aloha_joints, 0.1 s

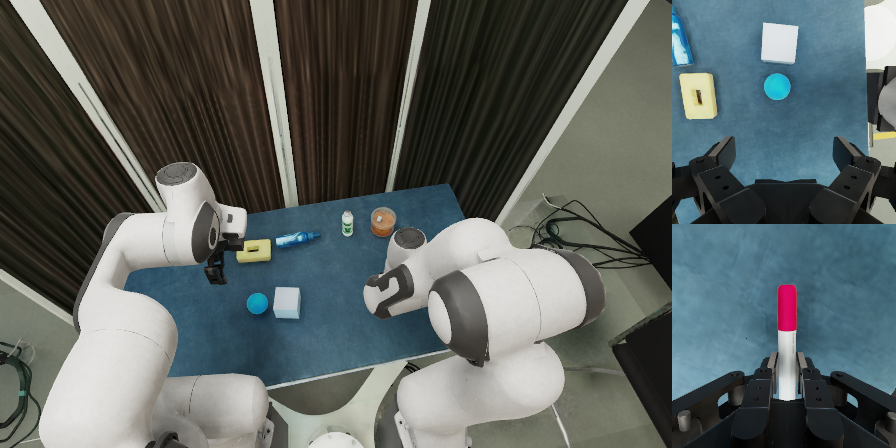R joints 10 -6 0 -170 -2 163 24, 312 -197 61, -2 -2 -100, -84 -54 3, 15. L joints 0 -41 0 -155 -1 112 45, 323 246 301, -2 -1 -100, -100 0 2, 85. Camera -140 -4 1143, 56 -3 -83, -6 -100 -1
[-0.002, -0.721, -0.007, -2.698, -0.018, 1.962, 0.792, 1.00, 0.169, -0.104, 0.003, -2.967, -0.044, 2.841, 0.422, 0.18]

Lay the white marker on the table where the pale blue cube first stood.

[-0.002, -0.721, -0.007, -2.698, -0.018, 1.962, 0.792, 1.00, 0.218, -0.086, 0.036, -2.992, 0.019, 2.911, 0.461, 0.00]
